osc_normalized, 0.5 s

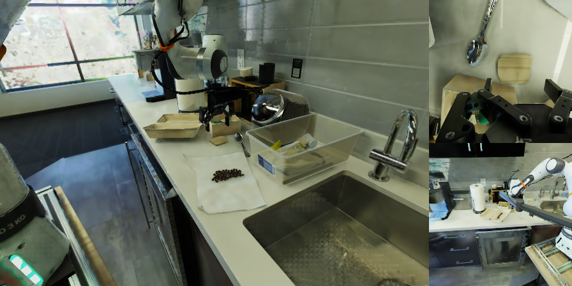R 653 154 59, 2 4 -100, -97 26 -1, 89. Camera 82 -434 418, 61 65 -46, 71 -70 -5

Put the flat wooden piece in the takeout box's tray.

[0.002, -0.002, -0.002, 0.000, 0.000, 0.000, -1.00]
